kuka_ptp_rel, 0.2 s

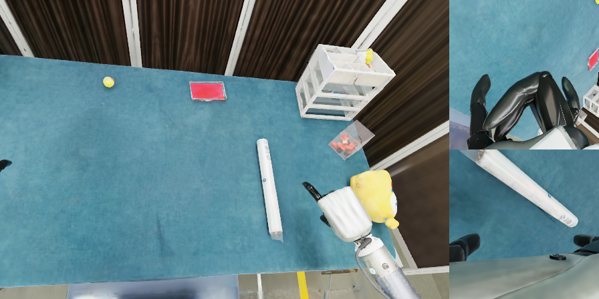R joints 6 -73 1 -66 -110 91 -17, 323 -378 162, 42 19 -89, 68 58 45, 95, tips -11 78 133, -18 157 137, -23 80 86, -37 79 74, -49 78 59. L joints -10 -78 -1 -85 99 89 27, 331 326 172, 42 -41 -81, 75 -35 56, 96, tips 31 72 133, 41 155 135, 40 80 83, 47 80 63, 64 78 55. Camera 134 -27 753, 47 -18 -86, -3 -98 19

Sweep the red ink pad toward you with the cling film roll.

R: PTP_REL {A1 0.98, A2 -2.18, A3 -1.01, A4 5.40, A5 -4.91, A6 1.98, A7 -6.60}
R: GRIP(86.3)
R: SET_thumb({thumb_x 0.2, thumb_y 1.1, thumb_z -0.7})
R: SET_index({index_x -0.4, index_y -2.4, index_z 0.5})
L: PTP_REL {A1 -1.56, A2 -1.70, A3 1.16, A4 3.08, A5 4.40, A6 -0.03, A7 8.45}
L: GRIP(92.0)
L: SET_index({index_x 0.3, index_y -1.2, index_z 0.3})
